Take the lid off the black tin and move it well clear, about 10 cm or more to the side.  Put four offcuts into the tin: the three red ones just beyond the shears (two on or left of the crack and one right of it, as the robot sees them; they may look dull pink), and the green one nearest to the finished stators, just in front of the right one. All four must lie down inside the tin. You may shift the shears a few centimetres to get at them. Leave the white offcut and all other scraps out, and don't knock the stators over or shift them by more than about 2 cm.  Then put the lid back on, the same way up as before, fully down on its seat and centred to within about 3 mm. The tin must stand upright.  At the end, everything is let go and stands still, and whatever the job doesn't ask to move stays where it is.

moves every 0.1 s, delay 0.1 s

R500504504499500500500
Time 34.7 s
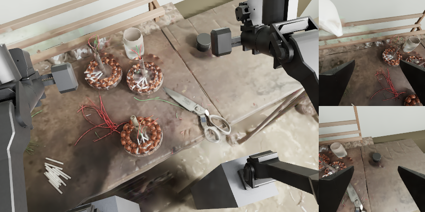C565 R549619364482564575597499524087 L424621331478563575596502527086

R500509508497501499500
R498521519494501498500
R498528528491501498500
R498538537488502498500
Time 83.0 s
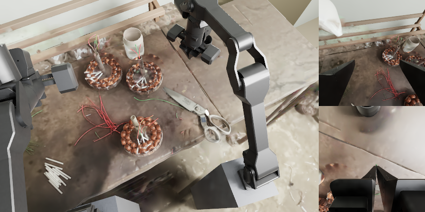C565 R529673384502600502581500441000 L424621331478563575596502527086

R522494531512464491500
R521496531513465494500
R520496530515465496500
R522501531513470499500
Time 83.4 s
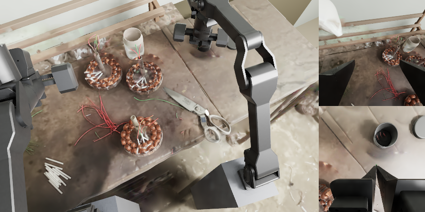C565 R537671397504597523599498488000 L424621331478563575596502527086

R524505533511476500500
R519506525507485501500
R513506516504491500500
R505503507501497500500
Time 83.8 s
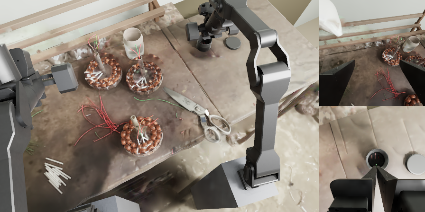C565 R545673408494593536598499518000 L424621331478563575596502527086

R502501502
hold
hold
hold
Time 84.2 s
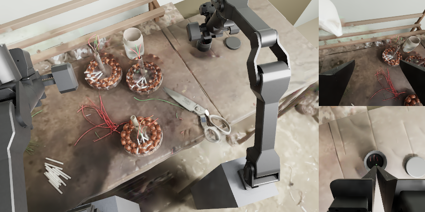C565 R546674409494593536598499519000 L424621331478563575596502527086

hold
R500506503
R499511505
R498516507
R498519508
R498517507
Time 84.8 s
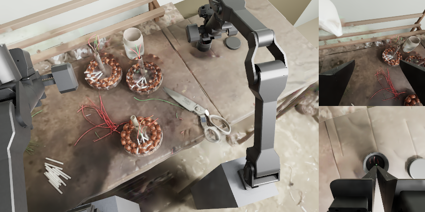C565 R545679411494593536598499519000 L424621331478563575596502527086

R498514506
R499507503500500501514
R500502501500500501511
R500499500500500500508
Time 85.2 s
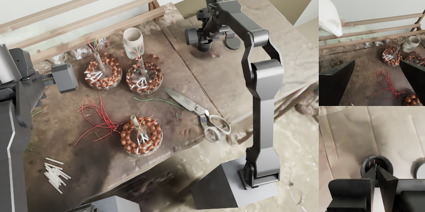C565 R545683413494593536598499519009 L424621331478563575596502527086

hold
hold
hold
hold
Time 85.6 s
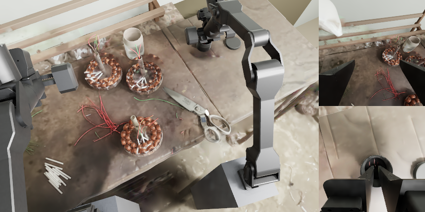C565 R545683413493593536598500519009 L424621331478563575596502527086

R501494498
R501488495
R503478490
R504470487
R523478490500504500500
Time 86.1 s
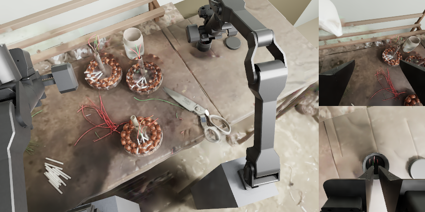C565 R546677410493593536598500519009 L424621331478563575596502527086

R542489494500509500500
R558499497499513500540
R563501498499514500540
R553512503500511500540
